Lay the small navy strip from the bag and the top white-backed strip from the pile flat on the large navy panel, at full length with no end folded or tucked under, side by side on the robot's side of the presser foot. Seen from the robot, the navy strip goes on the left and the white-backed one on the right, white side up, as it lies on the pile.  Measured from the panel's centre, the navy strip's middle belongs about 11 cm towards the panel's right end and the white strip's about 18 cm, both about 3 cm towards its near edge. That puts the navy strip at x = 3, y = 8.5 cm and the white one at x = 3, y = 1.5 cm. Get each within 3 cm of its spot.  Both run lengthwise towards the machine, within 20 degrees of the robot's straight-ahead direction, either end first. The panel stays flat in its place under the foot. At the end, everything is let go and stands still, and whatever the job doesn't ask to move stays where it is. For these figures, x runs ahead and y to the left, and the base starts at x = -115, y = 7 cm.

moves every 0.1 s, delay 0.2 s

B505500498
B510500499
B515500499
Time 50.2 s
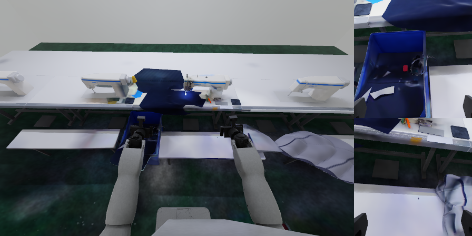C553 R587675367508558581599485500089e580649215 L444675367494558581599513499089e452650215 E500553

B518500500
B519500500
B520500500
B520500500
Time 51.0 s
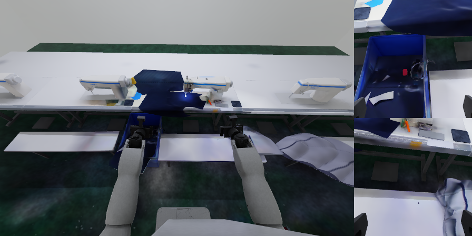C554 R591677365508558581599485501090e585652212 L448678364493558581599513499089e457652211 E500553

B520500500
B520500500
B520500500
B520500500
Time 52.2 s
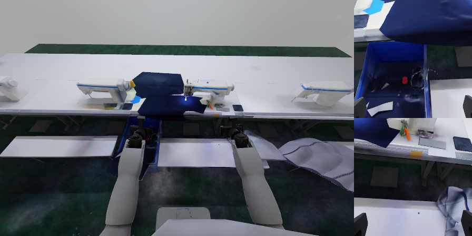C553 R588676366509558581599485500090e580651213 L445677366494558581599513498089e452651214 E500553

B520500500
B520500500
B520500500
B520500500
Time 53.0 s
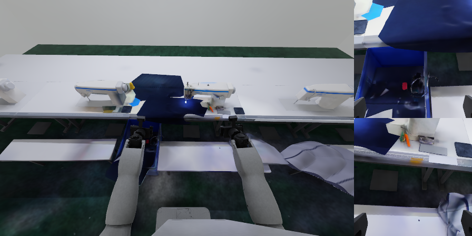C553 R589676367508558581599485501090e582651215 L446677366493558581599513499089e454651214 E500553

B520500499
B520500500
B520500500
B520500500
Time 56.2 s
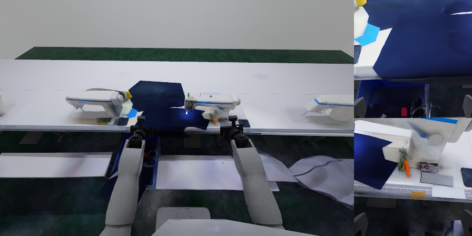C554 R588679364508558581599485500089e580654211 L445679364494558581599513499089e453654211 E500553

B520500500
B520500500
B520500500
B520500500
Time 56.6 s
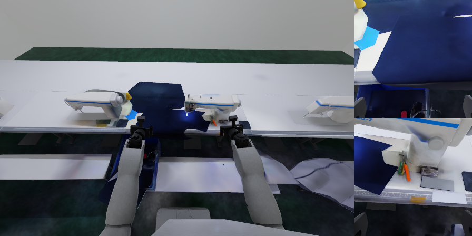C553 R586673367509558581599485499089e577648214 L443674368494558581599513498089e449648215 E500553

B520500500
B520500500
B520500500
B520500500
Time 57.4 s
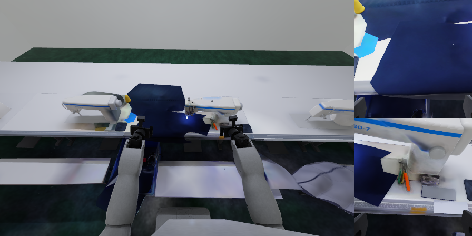C553 R587676368508558581599485500089e579651215 L443677367494558581599513499089e451651215 E500553

B520500500
B520500500
B520500500
B520500500
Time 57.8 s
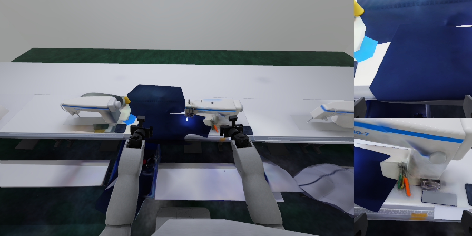C553 R586677365508558581599485500089e578652212 L442678364493558581599513499089e450652211 E500553

B519500500
B515500500
B510500500
B505500500
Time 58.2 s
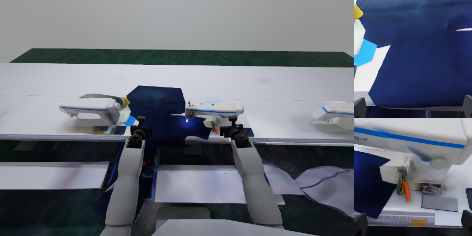C553 R588677367508558581599485501089e581652214 L444677365493558581599513499089e453652213 E500553

hold
hold
hold
R502507502500500500460 L497512491499501499460
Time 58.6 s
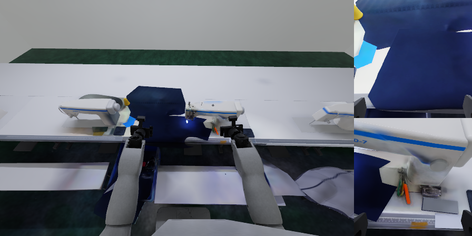C553 R586676363510558581599485499089e576651210 L443676364495558581599513497089e448651211 E500553

R504513503500500501460 L493524482498502498460
R505518504500501501460 L490533476497502498460
R503510503500500501474 L490525482497500500474
R504508504500500501490 L492522483497501499490
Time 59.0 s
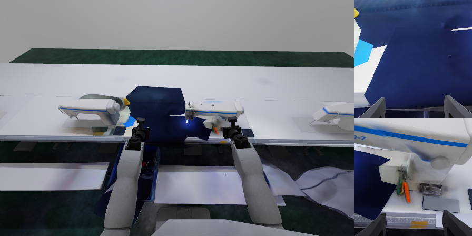C553 R587680363509558581599486499046e576651210 L442680361498559581599511495046e447650209 E500553

R505511505501501501500 L493525481497502498500
R505515506 L491529478497502498500
R503511503 L490521484
R503510503500500502500 L493524482497501499500
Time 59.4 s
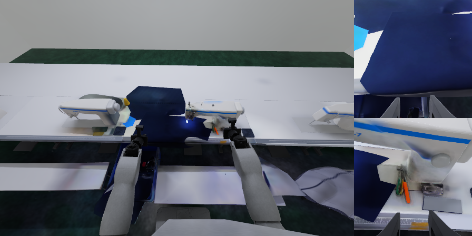C553 R588684364509558581599486498027e576650211 L440689355501561579599509493027e445650203 E500553

R504511505 L493526481498501498500
R506514506 L491529478497501498500
R504511503 L491520485
R503510504500501501500 L492523483497501499500
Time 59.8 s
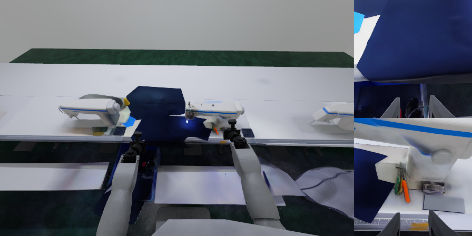C553 R590689365509558581599488498027e576650213 L437699348503564577599507491027e443649199 E500553

R503512505 L493526482498502498500
R505514506501501502500 L490530478498502498500
R503509504 L490521484
R503510503 L492524484497501499500
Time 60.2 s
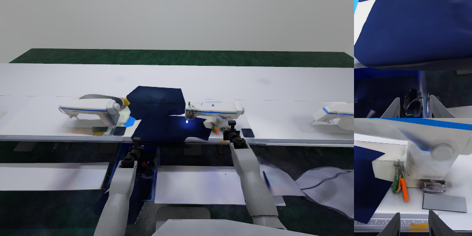C553 R591694367509558581599488497027e576650215 L434708342506566575599504488027e440649195 E500553

R504513505 L493527485497502498500
R505515506501500501500 L490532484497502498500
R503509504 L491521489
R504509503500501501500 L492522491498501500500
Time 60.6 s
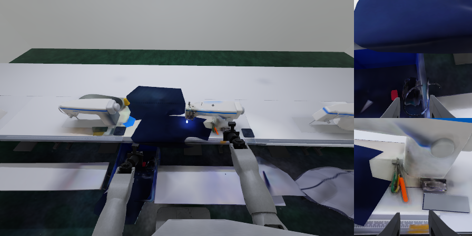C553 R593699368509557581599490497027e576650217 L431719335509569572599502486027e438648193 E500553

R505512505 L493527491497502500500
R506514507500501502500 L489536488496502500500
R503509504 L493523493
R503509504 L494521497498502500500
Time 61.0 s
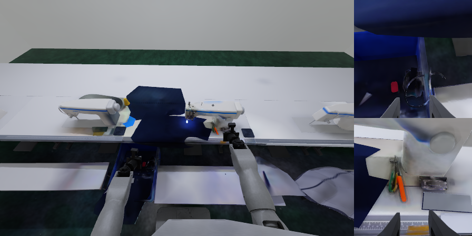C553 R595703369509557581599491496027e576650219 L428729330510571569599501484027e436648193 E500553

R504512504 L494526498498503500500
R505516506501500502500 L490535496496503501500
R503510504 L491523497497502502500
R504509504 L493521500498502501500
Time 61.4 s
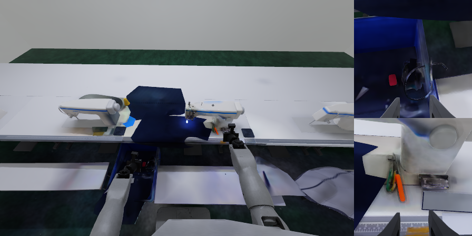C553 R596708370508557582600492496027e576650222 L426740327513574566598500481027e434648197 E500553

R504511505 L494527502498503501500
R505514506500501501500 L491536501496503501500
R503509504 L493521502
R504509504 L493520504498501501500
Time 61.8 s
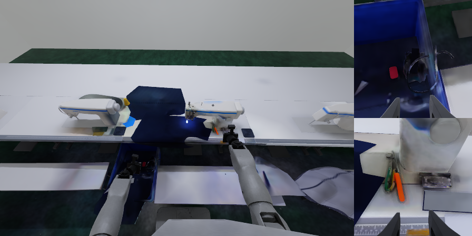C553 R597713372508557582600493495027e577649225 L423752326514577563598500478027e433648204 E500553

R505512505501501501500 L493526505498503501500
R505515506 L492536503496503501500
R504509504 L493520505
R503508504500500502500 L494519508499501501500
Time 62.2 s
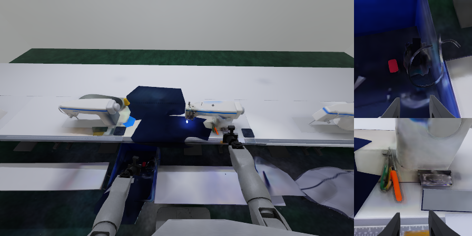C553 R599718373508557582600494494027e577649228 L421763325515579559597500475027e433648214 E500553

R504512505 L498523510499502501500
R504508505 L498524503496502500500
R504508504 L500515510
R503504503 L501512511500502500500
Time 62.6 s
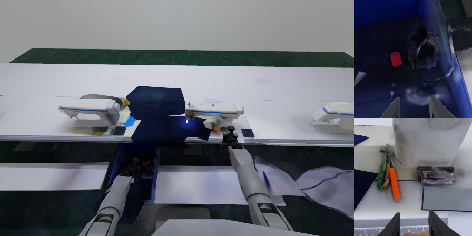C553 R600723374507557582600496494027e577648231 L417773325515582556596501473027e434647228 E500553

R502503502 L501509506
R502507503501501501500 L502516509498500501500
R504511505 L503524511497500502500
R504511504 L503527505496500501500
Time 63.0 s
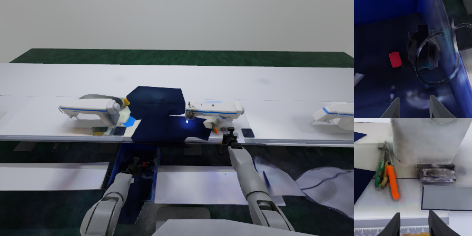C553 R600725375507557582600496494027e577648233 L417778328516582555596500472027e437644243 E500553

R503515504500500501500 L506524511498500501500
R503511502 L502518511500500500500
R504508501 L501514504e501511511
R504511502 L503518505498500501500e504512514
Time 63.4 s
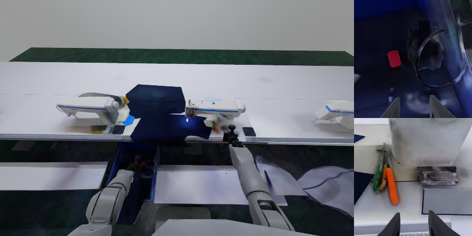C553 R599725382505556582600498496027e578652238 L417783331513584552597501474027e440645254 E500553

R504508502 L504518505498500500500
R505513503501501501500 L510523510497500500500
R504509502 L506519512499500499500
R504514501 L504522511499500500500
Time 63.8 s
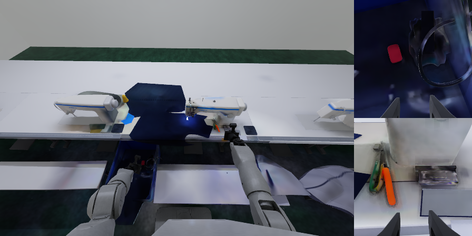C553 R602718383506556583600498494027e580650238 L418782333513586549596501473027e441641259 E500553

R502513499 L502518506
R502510500 L501515504
R503509501500500501500 L502518504498501500500
R504510502 L503520508
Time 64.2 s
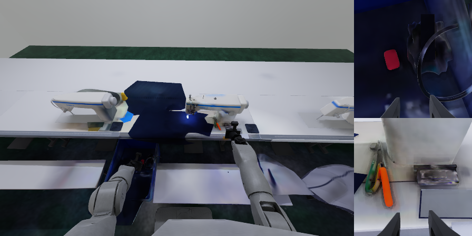C552 R608714386506555583600498494027e585650239 L424779339513587548596501473027e446639264 E500553

R505512501 L503520510498500500500
R504513500 L503518507
R503512499 L504515505499501500500e502518499
R502509500500500501500 L504513504499501501500e501516498
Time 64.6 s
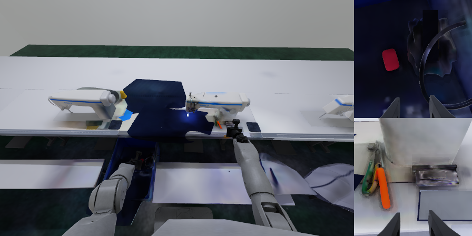C553 R603709387505555583600499495027e581650238 L418778340512588546597500474027e442639264 E500553

R502507500 L503511504
R503506500 L503510503
R502506500 L502510502499500500500
R502506500 L502510502
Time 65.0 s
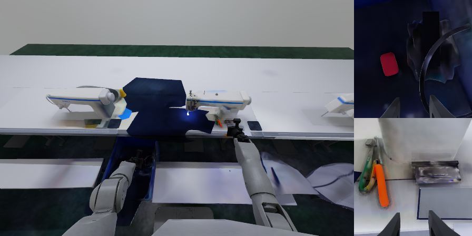C554 R606711378506555583600500493027e582654229 L422781336512588545596501472027e443642257 E500553

R502505500 L502508501
R502504499 L502505502
R501503499 L502502502
R502502499 L502501501
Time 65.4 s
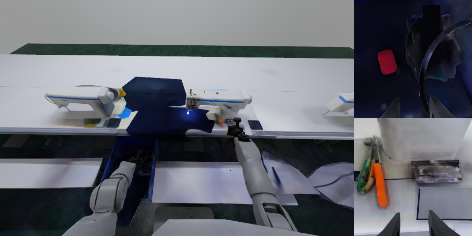C553 R602701385505555583600500495027e579645235 L418773339512589544596501473027e440634262 E500553

R502502499 L501501501e500500502
R501502499 L501504496e500497508
L503505495e500497507
L506502501
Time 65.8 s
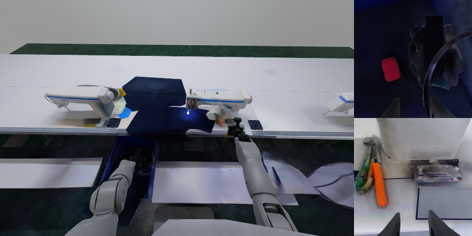C553 R607703383505555583600500494027e583648234 L421774342511588545596502472027e444637261 E500553

L503499504
L499498505
L498500501e497499502
L499503497e497498504
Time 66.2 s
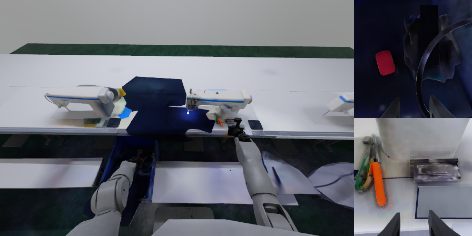C553 R607703383505555583600500494027e583648234 L423775341512589544596501472027e445637262 E500553

L503504497e497500501
L503502500
L496501499
L494499501
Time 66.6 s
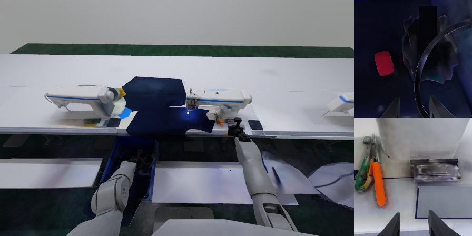C553 R607703383505555583600500494027e583648234 L424776339513589544596500472027e445637262 E500553

L496500502e496499502
L500503497e496497505
L501504495
L499499504e497500500
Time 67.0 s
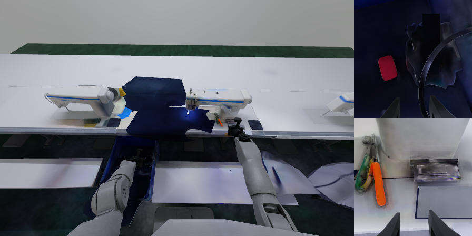C553 R607703383505555583600500494027e583648234 L423775341512589545596501472027e445637262 E500553

L502502500e496499503
L502502500
hold
L498499503
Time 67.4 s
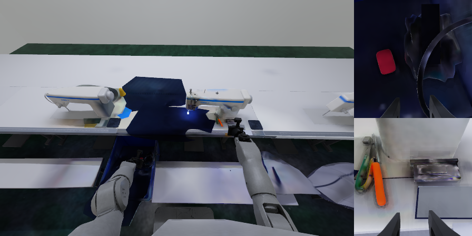C553 R607703383505555583600500494027e583648234 L423776339512589544596500472027e445637262 E500553

L499500502
Le496500501
L500503497
L500502498
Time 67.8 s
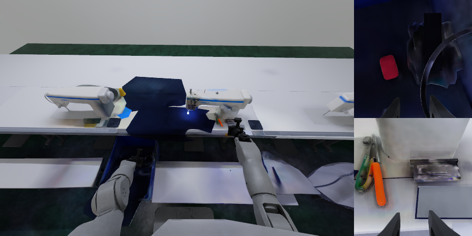C553 R607703383505555583600500494027e583648234 L422774342512588545596501472027e445637262 E500553

hold
L501502498e496500500
L502502499e496499502
L504502500e496499502
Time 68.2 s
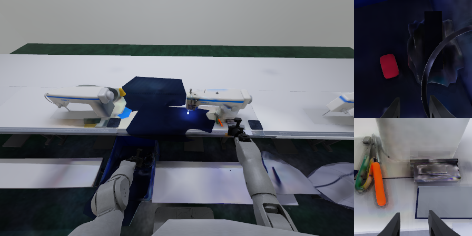C553 R607703383505555583600500494027e583648234 L422774341512589545596501472027e445637262 E500553

L502501501e495499502
Le494499501
L497501500e493499501
L498501500e493499501
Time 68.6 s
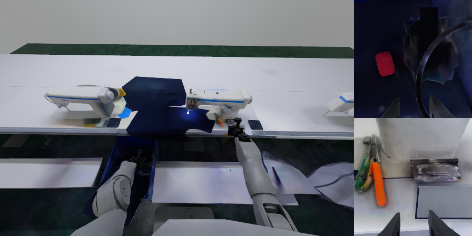C553 R607703383505555583600500494027e583648234 L423775340512589544596501472027e446637262 E500553

L498501500
Le494500500
Le494500500
L498501500
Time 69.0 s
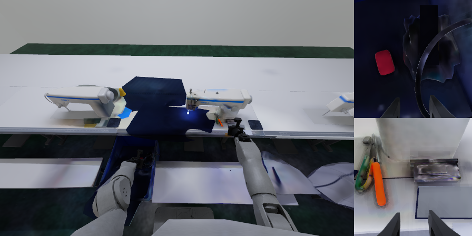C553 R607703383505555583600500494027e583648234 L423775340512589544596500472027e446637262 E500553

L497502499
L499502499
Le496501498
L500500502
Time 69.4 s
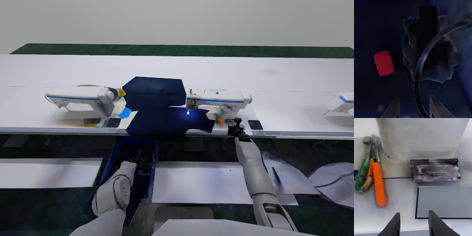C553 R607703383505555583600500494027e583648234 L423776339512589544596500472027e446637262 E500553

L501502499
L500502499
L500502499
hold
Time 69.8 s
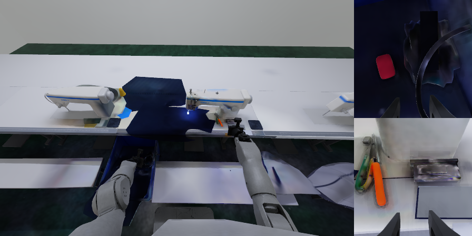C553 R607703383505555583600500494027e583648234 L423775341512589545596501472027e446637262 E500553

hold
hold
hold
L501503502
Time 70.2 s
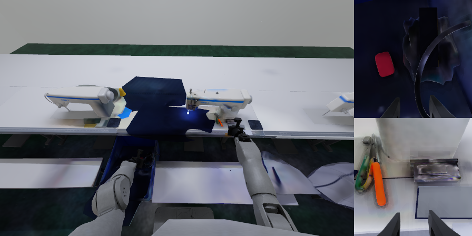C553 R607703383505555583600500494027e583648234 L423775340512589544596500472027e445637262 E500553

L502506503
L503508504
R501503499 L503507505
R501502499 L503507506
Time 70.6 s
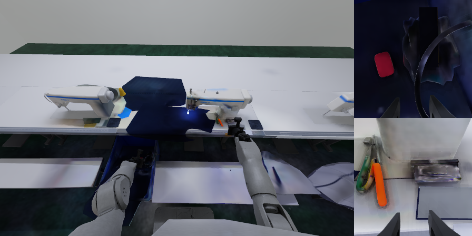C553 R606702383505555583600500494027e583648234 L423776340512589544596500472027e445637263 E500553

L504507506
L504508505
L504508504
L503508504
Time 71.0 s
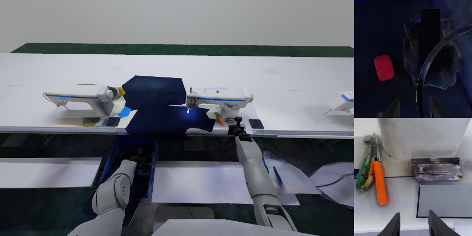C554 R601706384504555583600500495027e579655234 L418781342512589544596501473027e441643263 E500553

L504508505
L504508506
L505507505
L505508505
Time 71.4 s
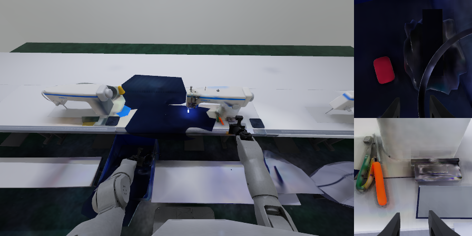C552 R607696387504555583600500495027e586647236 L424773345512589544596501473027e447635267 E500553

L506508505
L506509505
L506508505
L506508505
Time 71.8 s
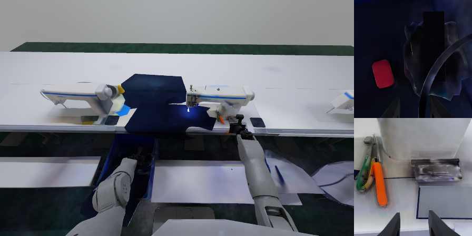C554 R604696381505555583600500494027e582650230 L422775342512589544596501473027e444637263 E500553

L506508505
L505508505
L505508504
L505508504
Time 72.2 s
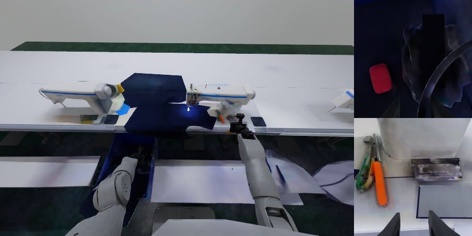C554 R605694384503555583600500496027e586651232 L425775344511589545597501474027e447637264 E500553

L506508505
L506508505
L506507505
L505508505
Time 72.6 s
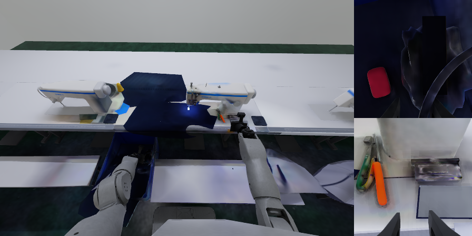C553 R605691382504555583600500495027e584651230 L424774345512589544596501473027e446637264 E500553

L505509505
L505509505
L506508505
L505505503
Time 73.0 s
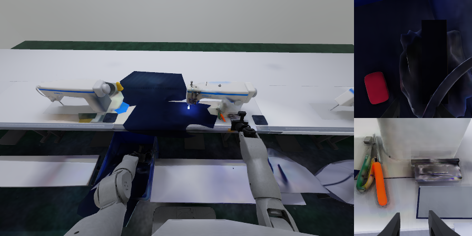C554 R604691383504555583600500495027e584654230 L424776347511589545596501474027e446639265 E500553

L505503501
L504501502
L503504498e499498504
L503504497e499498505
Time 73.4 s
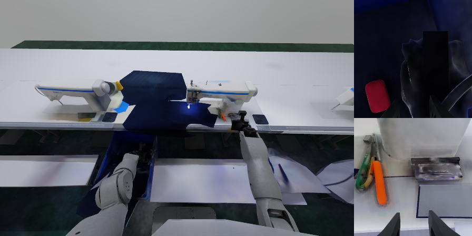C553 R603684381505555583600500494027e581648229 L423768350511588545596501473027e445634265 E500553

L500503497
L499499504
L502501502
L501502500
